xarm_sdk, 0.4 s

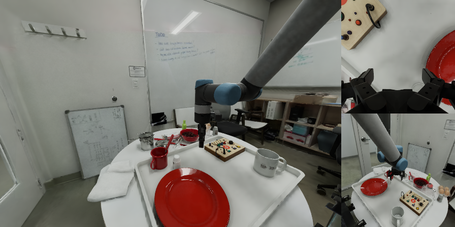R 601 61 131, 0 0 -100, -73 68 0, 85. Camera 225 436 416, 85 -46 -25, -48 -88 -3
arm.set_servo_cartesian([600.5, 61.2, 131.4, -180.0, 0.2, -133.1])
arm.set_gripper_position(846)

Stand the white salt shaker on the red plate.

arm.set_servo_cartesian([621.3, 148.9, 126.1, -180.2, 0.2, -146.0])
arm.set_gripper_position(848)
